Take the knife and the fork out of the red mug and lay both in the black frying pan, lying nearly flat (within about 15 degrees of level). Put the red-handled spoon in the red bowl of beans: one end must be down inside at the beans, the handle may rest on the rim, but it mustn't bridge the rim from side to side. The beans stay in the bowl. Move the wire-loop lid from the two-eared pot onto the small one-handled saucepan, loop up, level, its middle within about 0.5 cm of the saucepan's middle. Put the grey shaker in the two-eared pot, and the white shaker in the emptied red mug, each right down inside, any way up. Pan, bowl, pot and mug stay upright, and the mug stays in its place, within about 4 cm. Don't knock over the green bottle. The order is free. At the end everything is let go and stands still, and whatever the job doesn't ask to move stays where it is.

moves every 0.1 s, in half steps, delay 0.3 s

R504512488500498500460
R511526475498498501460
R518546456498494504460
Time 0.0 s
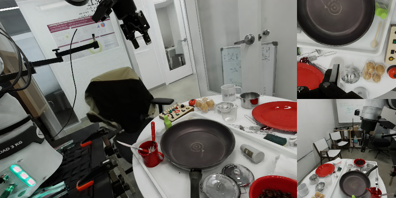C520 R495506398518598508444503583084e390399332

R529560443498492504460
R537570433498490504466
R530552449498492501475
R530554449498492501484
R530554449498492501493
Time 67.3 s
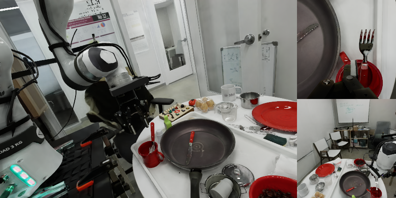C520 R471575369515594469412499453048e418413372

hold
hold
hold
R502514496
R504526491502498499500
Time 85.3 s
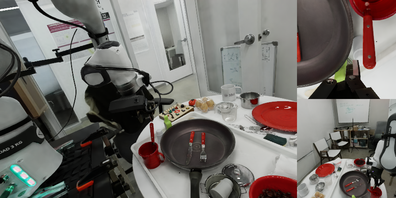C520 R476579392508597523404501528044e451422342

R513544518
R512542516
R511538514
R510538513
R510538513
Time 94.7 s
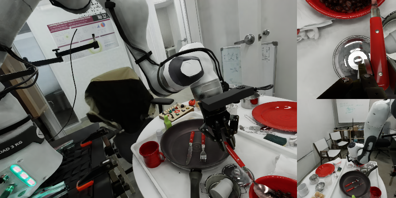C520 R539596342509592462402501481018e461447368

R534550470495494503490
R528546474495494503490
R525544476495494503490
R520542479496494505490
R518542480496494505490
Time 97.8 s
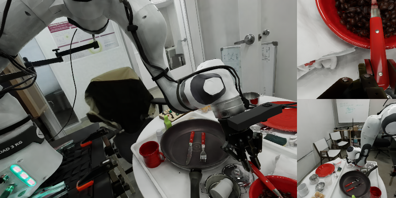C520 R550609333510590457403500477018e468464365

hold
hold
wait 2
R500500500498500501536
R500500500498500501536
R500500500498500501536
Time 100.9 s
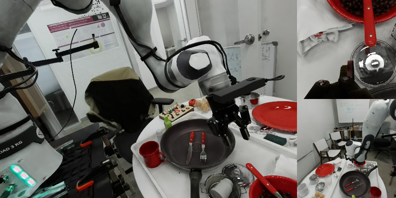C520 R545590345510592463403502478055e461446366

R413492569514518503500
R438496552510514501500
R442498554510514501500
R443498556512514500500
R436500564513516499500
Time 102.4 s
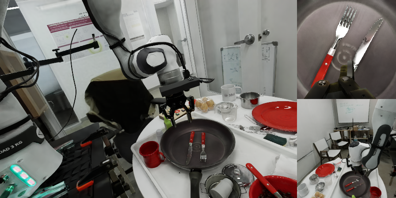C520 R511586380502598482400500491055e447429369

R449500554512516500500
R441500564513516499500
R451500551511514498500
R449500552511514498500
R451500551509516499500
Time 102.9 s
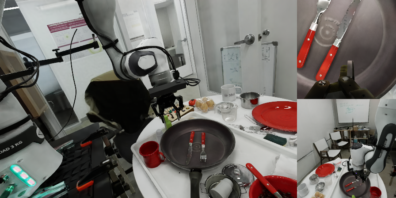C520 R501587391501599488400500494055e445427370

R452500552510516501500
R460500543509514499500
R466500537509514499500
R473500528506512499500
R477500523504512500500
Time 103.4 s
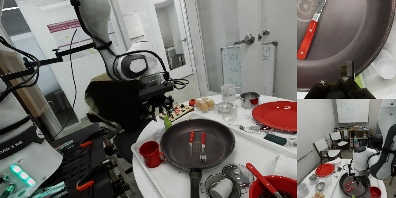C520 R491587402500600494400500497055e442427371

R482500520504512500500
R484498517504512500500
R488498514503512498500
R487500513503510498500
R487500513503510498500
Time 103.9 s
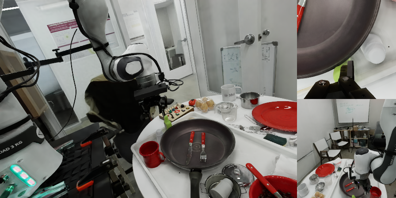C520 R486588408499600497400499499055e441426372

R487500513504510500500
R491500508502510499500
R496498505502510499500
R498498501502510499500
R500498500502510499500
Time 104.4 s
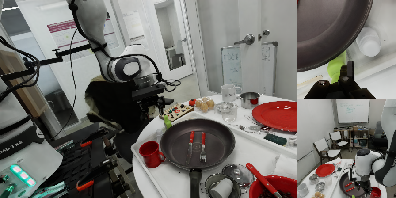C520 R484588410500600499400500500055e441426373

R500500500500510500500
R498512501500512500500
R497526502500514500500
R498554504500514500500
R498576504500516500500
R500584504499514498500
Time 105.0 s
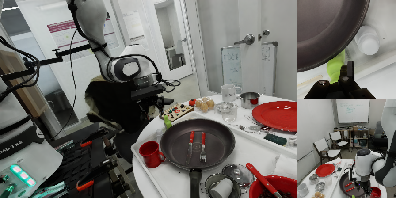C520 R483588411499600500400499503055e441427373

R504586507499510498500
R509578511499506498500
R512570512
R513556511
R513550511
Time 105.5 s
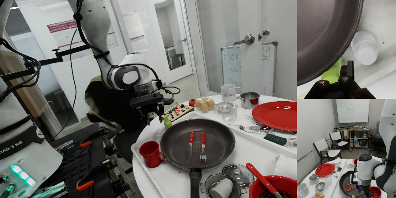C520 R481596410499600500401499510055e444432377

R512544509
R512540509
R511540507
R510536508
R509536506
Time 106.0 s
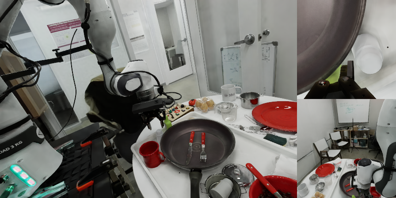C520 R482603410500600499401500510055e446438380

R509536506
R509530506
R509526506
R509524506
R509520506
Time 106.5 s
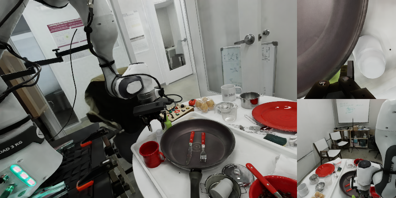C520 R482606410500600499401500510055e447441381

R509520506
R506518506
R505514504
R502510503
hold
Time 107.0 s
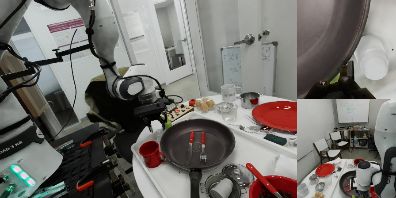C520 R482607411500600499401500511055e448442382

hold
R500496500
R499494498
R499494498
R499494498
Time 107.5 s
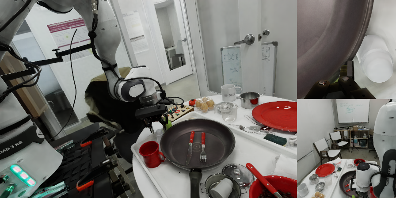C520 R483610412500600500401500512055e449445382

R499494498
R499494498
R499494498
R499494498
R499494498
R498496497
R498496497
R497498495
R497498495
R497500495
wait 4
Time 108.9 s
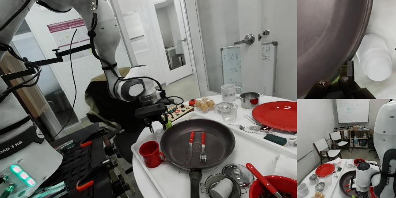C520 R483609411500600500401500512055e449444382

hold
R500500500500500500460
R500500500500500500460
R500500500500500500460
R502500499500500500460
R500500500500500500465
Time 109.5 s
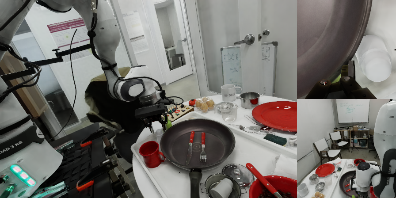C520 R483609411500600499401500512048e449444382

R500500500500500500467
R500500500500500500467
R500500500500500500467
hold
hold
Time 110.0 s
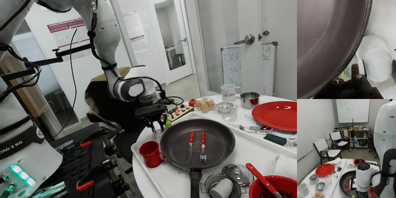C520 R483609411500600499401500512032e448443382

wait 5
R500498500
R500486500
R500472500
R500436500
R499406498
R495376496
R490356492
R477372465
R464394437
R454436413
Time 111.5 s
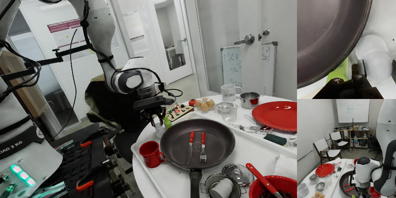C520 R484597412501600501401501512032e444435378

R451470399
R454490397
R463498403
R470500415
R475498431503494498490
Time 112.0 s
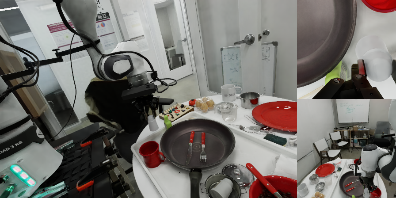C520 R478583401500600499401500514032e436420369

R483496452503494498490
R487494466504494500490
R492494475504494500490
R495494480505494497490
R497494483505494497490
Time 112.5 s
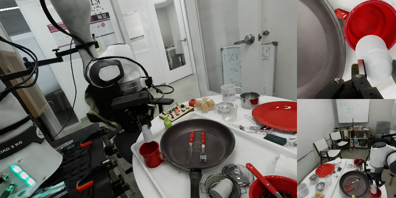C520 R472583386499600498401499514032e437418364

R498496485503494498490
R498496489503494498490
R501496490503494498490
R501496490503494498490
R502496492503492498490
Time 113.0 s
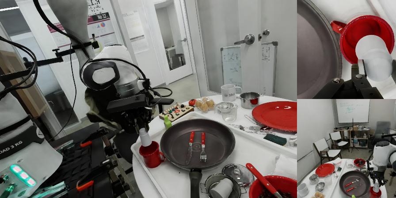C520 R470583381499600498401499515032e437417361

R503496498503492498490
R507494503505492497490
R509494506505494497490
R509496506503494498490
R509496506503494498490
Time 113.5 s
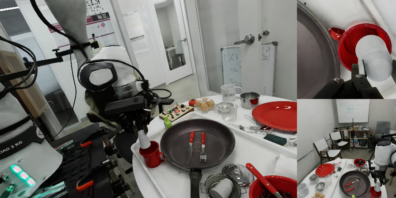C520 R469583378499600498401499514032e437416360

R508496505503494498490
R505498504
hold
hold
hold
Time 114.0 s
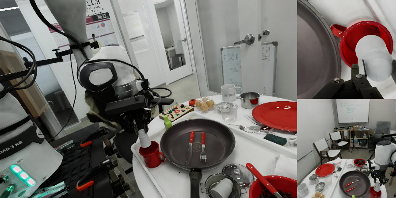C520 R469583379500600500401500512032e438416359

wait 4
R502518503
R503536505
R502566508
R503590510
R506598510
R508600509
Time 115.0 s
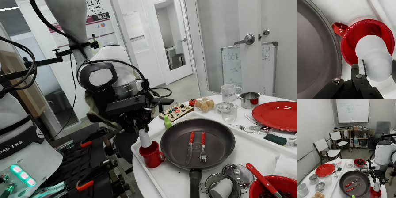C520 R470584379500600501401500511032e439418359

R510592508
R510580508
R510566508
R509556506
R509548506
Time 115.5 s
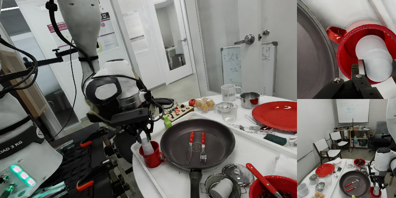C520 R469596379500600500401500511032e448428365

R508542505
R508540505
R507538503
R505538504
R505538504
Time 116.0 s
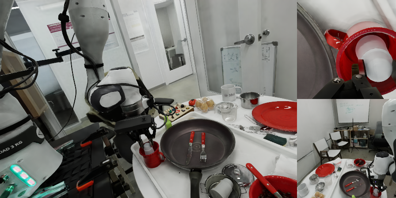C520 R469602379500600500401500511032e453434368

R504532502
R504528502
R504522502
R507520503
R507518503
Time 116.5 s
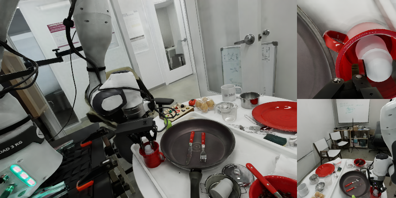C520 R469605380500600500401500511032e454437369

R504518502
R503518501
R501514502
R501508502
hold
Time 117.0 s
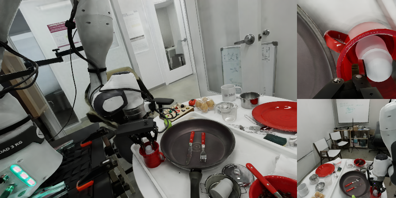C520 R470606380500600500401500511032e455439369

hold
R500496500
R500496500
R499496498
R499496498
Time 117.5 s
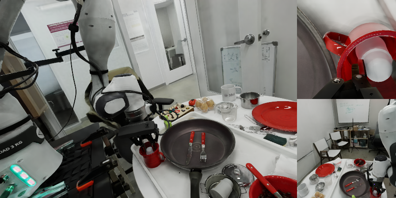C520 R470608380500600500401500511032e456441369

R499496498
R499496498
R499496498
R499496498
R497496499
R497496499
R497496499
R497496499
R497496499
R498496501
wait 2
R500498500500500500514
R500500500498500501510
R500500500498500501510
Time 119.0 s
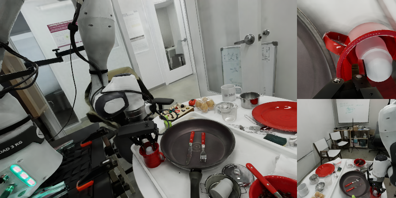C520 R470608380500600500401500511032e456440369

R500502500498500501505
hold
hold
hold
hold
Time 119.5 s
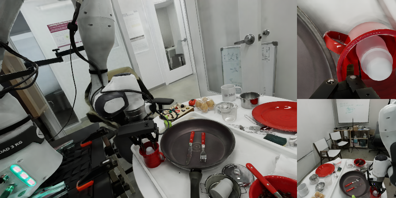C520 R470608380500600500401500511042e456440369

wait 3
R503500498
R505500497
R505490497
R503478498
R503450501
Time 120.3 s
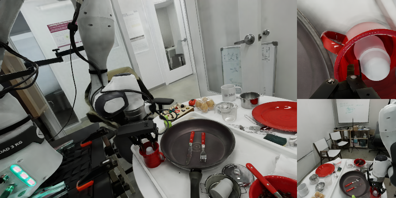C520 R470608380499600500401499511042e455440369

R500424500
R502394499
R504372500
R511354503
R515344505
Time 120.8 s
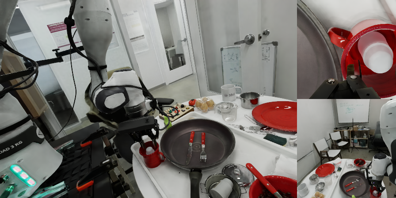C520 R471603381499600500401499511042e452435368

R518338506
R518338506
R518340506
R518342503
R520346502
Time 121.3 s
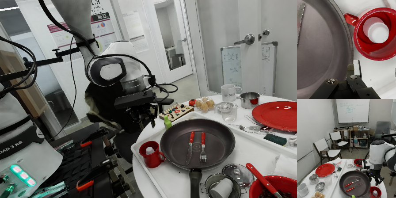C520 R477579383499600499401499512042e436415358

R523348503
R526350505
R533350508
R535360507
R535368507
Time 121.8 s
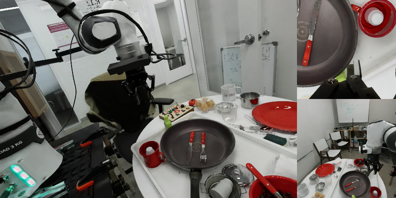C520 R481551385498600500401498512042e415403344

R532392506
R531410505
R525440503
R523460500
R518482499
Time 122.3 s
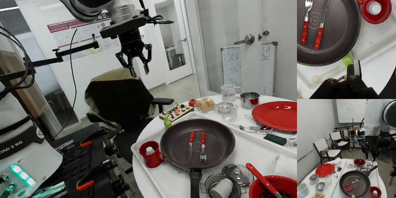C520 R486526388498600501401498512042e400399334

R517494497
R514500496
R514502496
R514502496
R515502498
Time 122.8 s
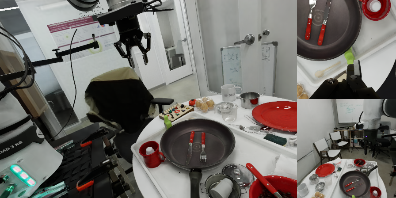C520 R487519388498600501401498512042e398399331

R513502499
R512504500
R509504499
R507506500
R505504501
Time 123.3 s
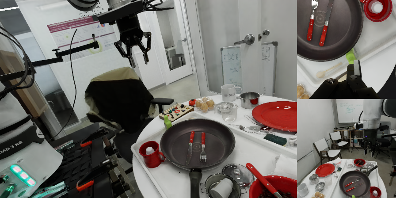C520 R488518388499600500401499512042e398399332

R503504501
hold
hold
hold
hold
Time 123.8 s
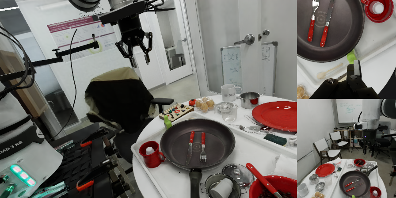C520 R489519388499600499401499511042e399399332

R500498500502500499540
R500498500502500499540
R501498502502500499540
R501498502502500499531
R499498503502500499523
R498498501502500499515
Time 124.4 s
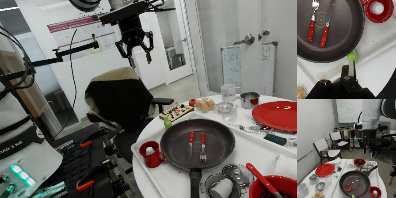C520 R489519388499600499401499512056e399399332

R498500501502500499506
hold
hold
R496500500
R496500500
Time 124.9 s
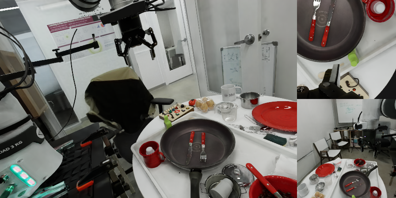C520 R489519388500600500401500512084e399399332

R496500500
R496500500
R496500500
hold
hold
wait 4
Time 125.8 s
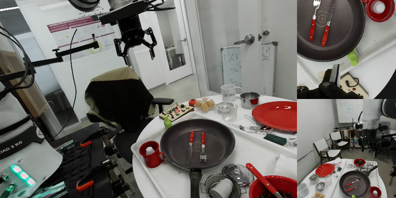C520 R489519388500600500401500512084e398399332

hold
hold
hold
hold
hold
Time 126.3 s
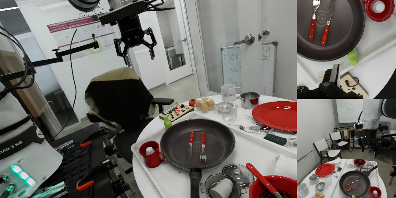C520 R489519388500600500401500512084e398399332

hold
hold
hold
hold
hold
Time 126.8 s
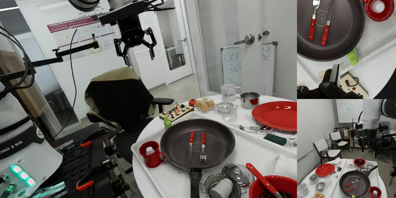C520 R489519388500600500401500512084e398399332

done
